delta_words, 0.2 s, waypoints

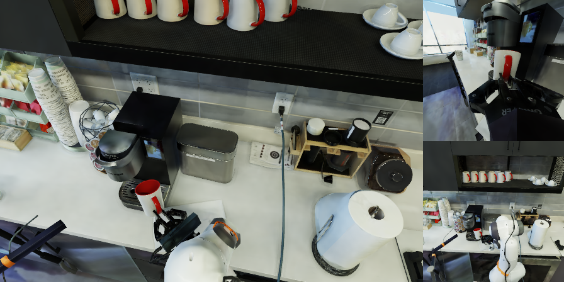R -181 891 431, -69 13 71, 72 0 69, 18. Camera 1029, 1 76 65, 100 -1 0

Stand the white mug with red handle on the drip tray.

R left 43 down 12 away 38 tipaway 2 tipright 3 close 18
